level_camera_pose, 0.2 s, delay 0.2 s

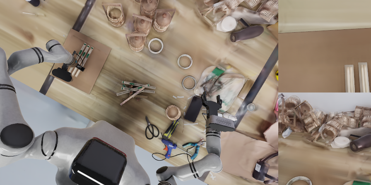R 371 764 -62, 23 58 78, 96 -1 -27, 66. L -372 945 98, -9 99 -12, -86 -2 51, 23. Camera 961, 0 100 -6, 100 0 0
R593691234523558578596499473066 L407736275491599488414498551023

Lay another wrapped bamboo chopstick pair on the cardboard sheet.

L407725274491599488414498551023
